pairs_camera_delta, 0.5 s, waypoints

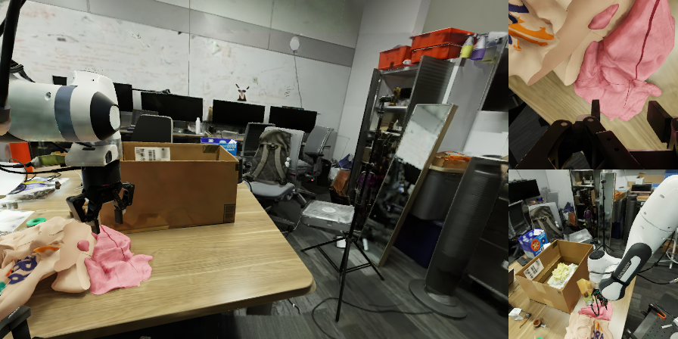R -365 137 521, -8 96 26, 43 -20 88, 47. Camera 450, 9 -96 -27

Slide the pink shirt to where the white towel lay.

position x=-7 y=-5 z=+16 rotation rx=+1.0 ry=-0.1 rz=+0.1 grip=+1
